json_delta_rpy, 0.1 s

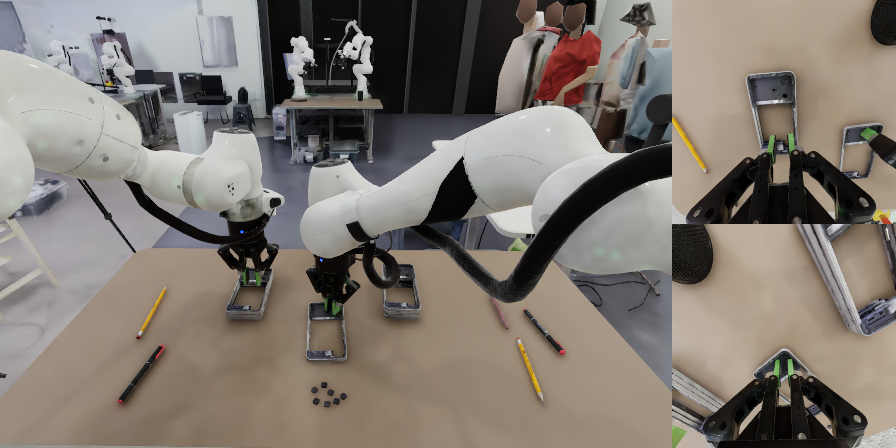R 579 7 18, 0 0 -100, -58 -81 0, 9. L 617 196 68, 2 1 -100, 2 -100 -1, 18. Camera -104 -9 585, 89 1 -46, 1 -100 0

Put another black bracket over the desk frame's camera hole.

{"right": {"position": {"x": 0.2, "y": 0.3, "z": -0.4}, "rotation": {"roll": 0.0, "pitch": 0.0, "yaw": 0.4}, "grip": 0.27}, "left": {"grip": 0.23}}
